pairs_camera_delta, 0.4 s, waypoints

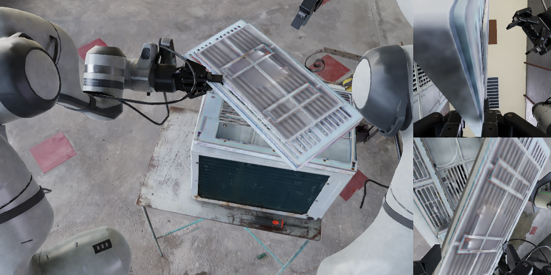R 223 -273 845, -42 74 52, -40 37 -84, 88. L 30 -146 907, 99 9 -14, -7 -51 -85, 23. Camera 1152, 0 -55 -83

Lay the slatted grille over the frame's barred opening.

R: position x=+2 y=-20 z=-10 rotation rx=+8.3 ry=+1.6 rz=-19.2 | L: position x=+35 y=+61 z=-38 rotation rx=-1.6 ry=-12.7 rz=-12.7 grip=-23
